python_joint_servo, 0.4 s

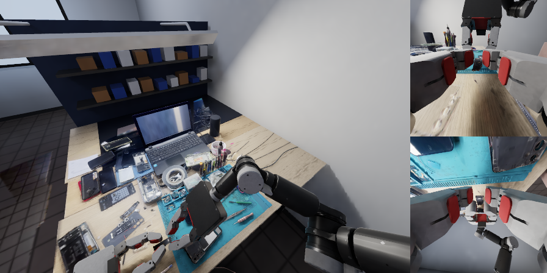R joints -58 112 -150 75 48 -78 -44, 254 128 42, -26 62 -74, -93 -37 1, 36. L joints -49 -83 76 -100 -111 77 117, 239 157 62, 47 -88 -4, -88 -47 -2, 22. Torso joints 15. Base. Camera 77 1 691, 78 -1 -62, -2 -100 0
right.servo_j([-1.013, 1.951, -2.621, 1.316, 0.838, -1.354, -0.769])
right.gripper.move(0.036)
left.servo_j([-0.863, -1.441, 1.328, -1.747, -1.940, 1.337, 2.049])
left.gripper.move(0.022)
torso.move(0.015)
base.move(0.000, 0.000, 0.000)

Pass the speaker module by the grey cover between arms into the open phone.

right.servo_j([-1.023, 1.956, -2.628, 1.305, 0.831, -1.342, -0.774])
right.gripper.move(0.037)
left.gripper.move(0.021)
base.move(0.000, 0.000, -0.001)
